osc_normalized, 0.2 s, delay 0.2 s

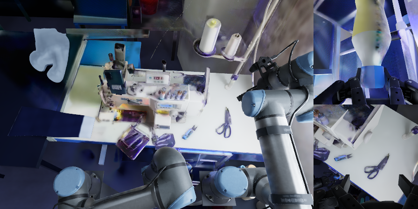R 328 -410 384, 29 17 -94, 50 -86 0, 87. L 138 -222 -137, 65 -57 -49, 67 74 3, 40. Camera -125 -21 1065, 51 0 -86, 0 -100 1

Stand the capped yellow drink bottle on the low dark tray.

[0.000, 0.000, 0.000, 0.000, 0.000, 0.000, -1.00, 0.001, -0.002, -0.016, 0.000, 0.000, 0.000, 0.98]
